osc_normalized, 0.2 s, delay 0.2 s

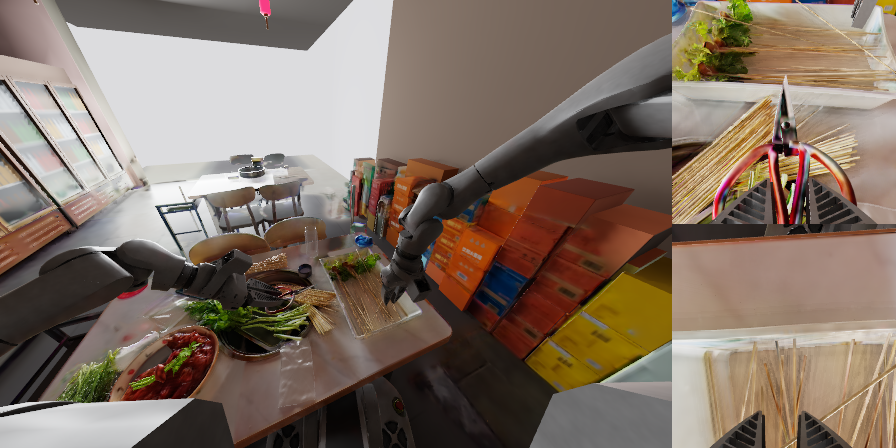R 298 -173 102, 13 4 -99, -28 96 0, 22. L 265 192 172, 30 -63 -71, -90 -43 0, 20. Base. Camera -120 26 664, 86 -3 -51, -3 -100 0

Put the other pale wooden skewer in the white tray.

[0.072, 0.027, 0.020, 0.009, 0.054, -0.381, 0.61, 0.000, 0.000, 0.000, 0.000, 0.000, 0.000, 1.00, 0.000, 0.000, 0.000]
